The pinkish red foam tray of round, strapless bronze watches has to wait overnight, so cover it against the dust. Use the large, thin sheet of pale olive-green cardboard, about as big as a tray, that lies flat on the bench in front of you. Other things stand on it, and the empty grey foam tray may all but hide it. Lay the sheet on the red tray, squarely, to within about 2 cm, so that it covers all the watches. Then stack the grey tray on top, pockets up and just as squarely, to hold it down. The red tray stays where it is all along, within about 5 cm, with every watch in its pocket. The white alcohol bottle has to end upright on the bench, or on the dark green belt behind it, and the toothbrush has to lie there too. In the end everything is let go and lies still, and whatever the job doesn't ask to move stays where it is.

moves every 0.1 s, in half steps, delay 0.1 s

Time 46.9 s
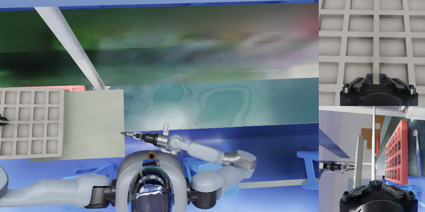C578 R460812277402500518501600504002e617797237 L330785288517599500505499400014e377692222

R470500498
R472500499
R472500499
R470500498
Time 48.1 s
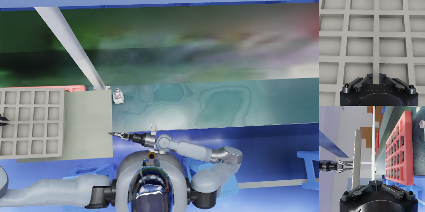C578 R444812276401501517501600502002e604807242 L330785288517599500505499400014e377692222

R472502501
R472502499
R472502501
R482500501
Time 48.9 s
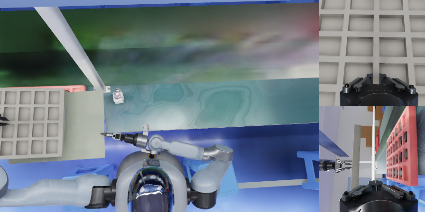C578 R433812275401501516501600502002e594812245 L330785288517599500505499400014e377692222

R472506499
R472506501
R472506501498500500499
R472506501
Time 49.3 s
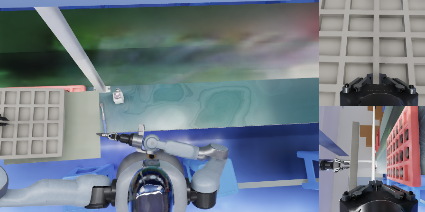C578 R427813275401500516501600501002e589815246 L330785288517599500505499400014e377692222

R482506499
R484506501
R478508501
R472510499
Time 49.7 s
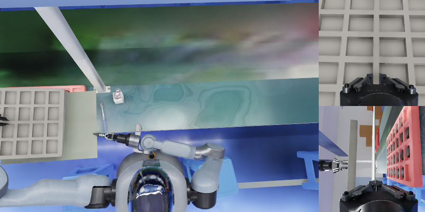C578 R422814275401500516500600501002e584817247 L330785288517599500505499400014e377692222

R472512501
R472512501
R472510501
R472510501
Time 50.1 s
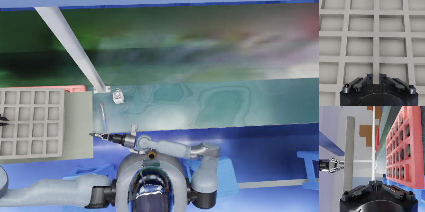C578 R416816275401500516501600501002e579818248 L330785288517599500505499400014e377692222

R472510501
R484506501
R486506505498500500499
R480510509
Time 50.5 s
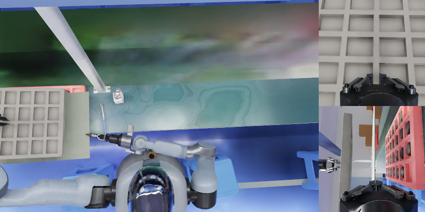C578 R413818275401501516501600500002e574819248 L330785288517599500505499400014e377692222

R474510509
R476512509
R476514509500502502499
R476514509e477496519
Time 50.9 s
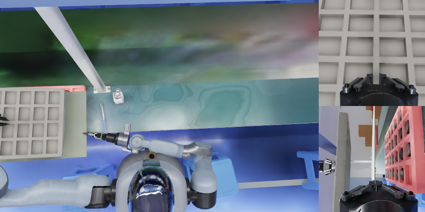C578 R408820277401500516500600500002e570820249 L330785288517599500505499400014e377692222

R476516507e477494523
R478512509
R483512515
R489514521
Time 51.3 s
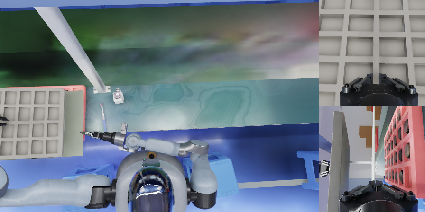C578 R403823279401500517500600499002e565820252 L330785288517599500505499400014e377692222

R491516526
R491516528
R491514526
R493514526
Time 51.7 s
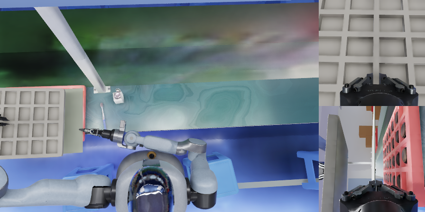C578 R401826283401500517500600499002e562819254 L330785288517599500505499400014e377692222

R493512524
R493512522e491490522
R493508518e493490522
R495508516502502500499
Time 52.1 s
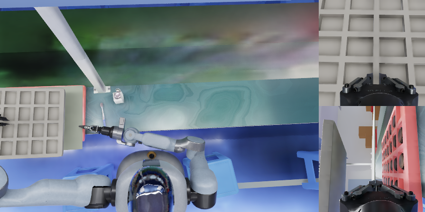C578 R400828288401500517500600499002e560818256 L330785288517599500505499400014e377692222

R497508514
R497508512
R497506512
R497504514e495492516
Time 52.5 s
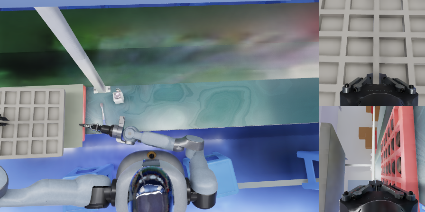C578 R399830290402500518499600500002e559818257 L330785288517599500505499400014e377692222

R497504512e497490518
R497504510
R498504508
R498504508
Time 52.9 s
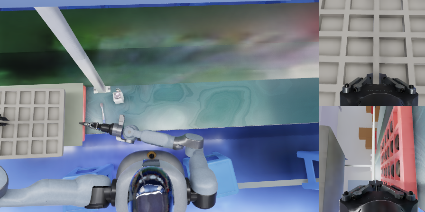C578 R399831292402499518499600500002e558817260 L330785288517599500505499400014e377692222

R497504510
R497502510
R497502510
R497502510
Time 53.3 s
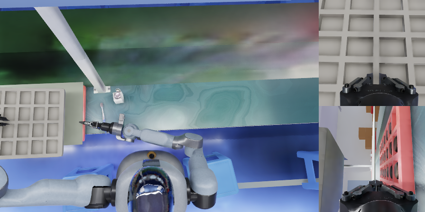C578 R399832293402500518499600500002e558816260 L330785288517599500505499400014e377692222

R497502510e497490516
R497502510e497490516
R498502508
R498500504
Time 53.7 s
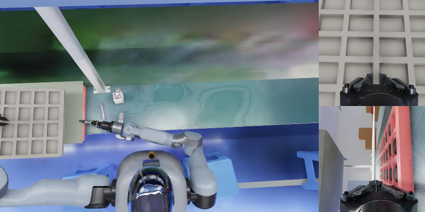C578 R398833295402499518499600500002e557815262 L330785288517599500505499400014e377692222

hold
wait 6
R498508500500502494499
R494514500501502490499
R492512498501502490499
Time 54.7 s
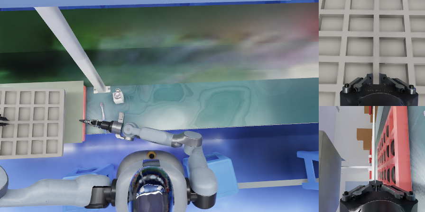C578 R397835296402503519503600500002e556815263 L330785288517599500505499400014e377692222

R490514497501502490499
R494508498500500494517
R498500498500500498517
R502502500500500498513
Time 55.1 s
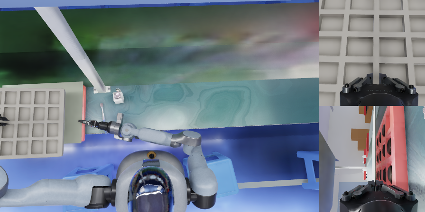C578 R396836295402507519508600500009e555814263 L330785288517599500505499400014e377692222

hold
R502504502
R502504502
R502504502
R500510502497502486500
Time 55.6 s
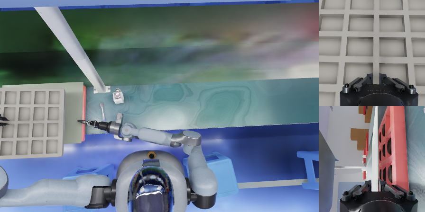C578 R396836295402508519508600500017e555814264 L330785288517599500505499400014e377692222

R500514502493502472500
R496504498492498470500
R496506498491498472500
R496506500495500476500
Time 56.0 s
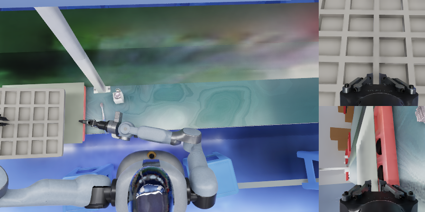C578 R396841296406529518529596494017e555811267 L330785288517599500505499400014e377692222

R496504498497500480500e480476531
R506498496499500488500e499480524
R520496495500500494500
R528502493498500494500
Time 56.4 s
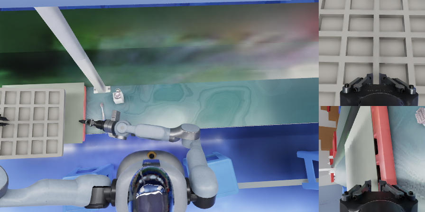C578 R398842295411542518541591492017e554808272 L330785288517599500505499400014e377692222

R526500491
R520496493500500498500
R522494491500500498523
R523488487500498500523
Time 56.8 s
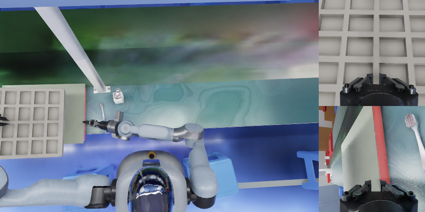C578 R403842294412544518543590491024e559807272 L330785288517599500505499400014e377692222

R523484487500498502515
R523484489
R523484489e524492505
R521484489e524490505
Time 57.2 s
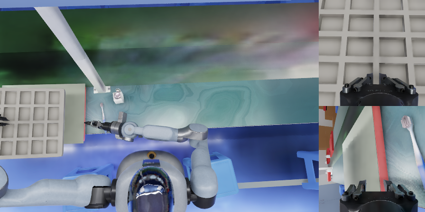C578 R408839292412544517543590491039e563807272 L330785288517599500505499400014e377692222

R521484487
R517490489
R541472478502500504500
R570452466502500508500
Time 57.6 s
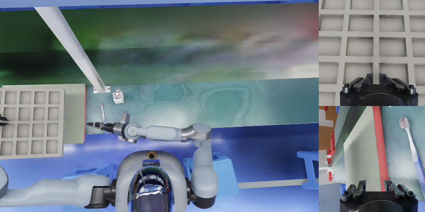C578 R414835290411543518542590492039e571805272 L330785288517599500505499400014e377692222

R570448460500500508500
R556448463502500506500
R529470477
R509488490
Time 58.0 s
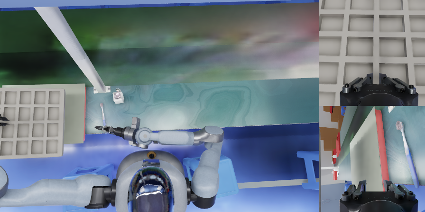C578 R425828284410539518538592492039e582804269 L330785288517599500505499400014e377692222

R500500498
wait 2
L502502504e500502502
L507514520500504500490e495508514
L512530541500508498490e490520532
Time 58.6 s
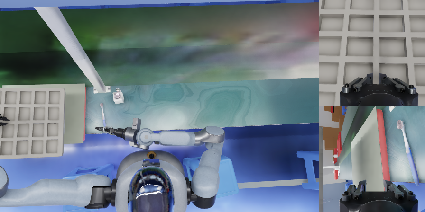C578 R426827283410539518538592492039e583804269 L331786290517599500503499400014e377694225

L519548555498510496490e486534547
L523562563498510496490e483546553
L527574565498508494490e481556555
L527586559498506492490e481566555
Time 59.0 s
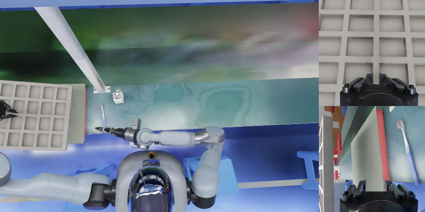C578 R426827283410539518538592492039e583804269 L336798303520598498496499400014e374703234

L523596549501504490490e482572547
L520600537501500490490e480578537
L513600523499496490490e481580527
L507594512501492490490e483576519
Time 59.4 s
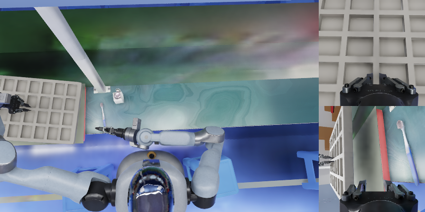C578 R426827283410539518538592492039e583804269 L340816311526596498494499400014e370716241

L496584498500490492490e486568507
L491572489500490492490e488560499
L489558487500490494490e490550497
L487542485500492498490e492534494
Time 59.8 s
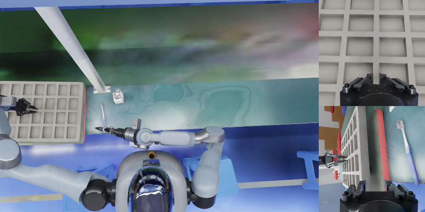C578 R426827284410539518538592492039e583804269 L340832311532595500501499400014e367729243

L492524492e496520496
L498508498e500508500
hold
hold
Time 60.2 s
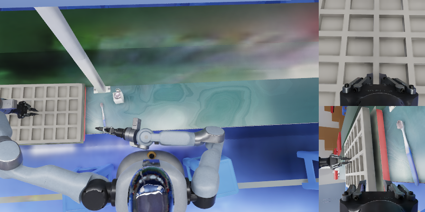C578 R426827284410539518538592492039e583804269 L339837309533594501503499400014e367733243

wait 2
L500514506500498498490
L497530510
L496536506
L496530502
L498516500498500500522
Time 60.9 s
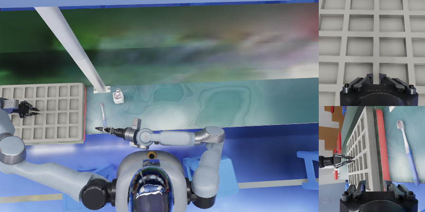C578 R426827283410539518538592492039e583804269 L339842311534594501504500400014e368735246

L500506500498500500522
L500502500500500500518
L500502498500500500506
hold
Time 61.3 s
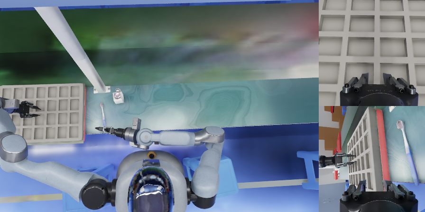C578 R426827283410539518538592492039e583804269 L339843311534594501505499400034e368736248

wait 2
L500476498500500500506
L500450498500500500506
L517428491500500502540
L535420478500500504540
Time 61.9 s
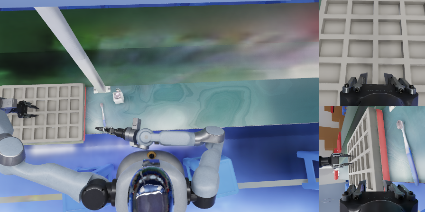C578 R426827283410539518538592492039e583804269 L338835309532595500505498400050e366734240

L555416475504502504540
L565418473504504504535
L563428481504504502523
L553438489504504502512e503462452
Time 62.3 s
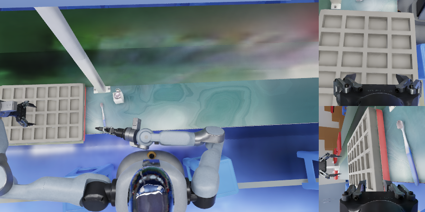C578 R426827283410539518538592492039e583804269 L346821302528596500506498400096e362731222

L526464491e505464476
L508484498
hold
hold
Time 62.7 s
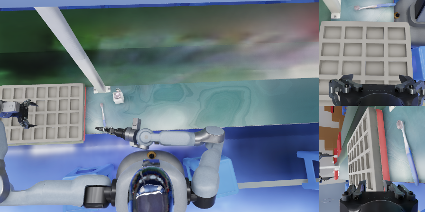C578 R426827283410539518538592492039e583804269 L351815301527596500504499400103e362727216

hold
hold
hold
hold
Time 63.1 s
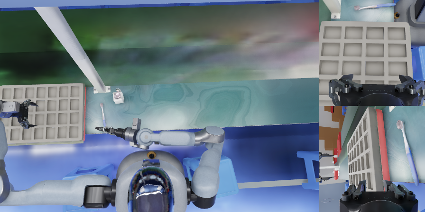C578 R426827283410539518538592492039e583804269 L351815301527596500505499400103e362727216

hold
hold
hold
hold
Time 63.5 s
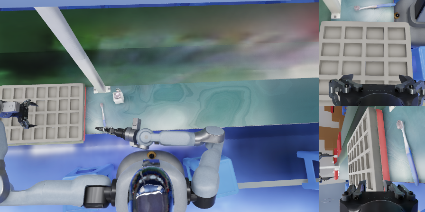C578 R426827283410539518538592492039e583804269 L351815301527596500505499400103e362727216

hold
hold
hold
hold
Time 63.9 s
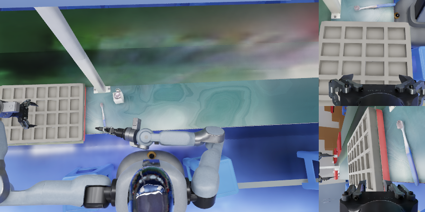C578 R426827283410539518538592492039e583804269 L351815301527596500505499400103e362727216

done
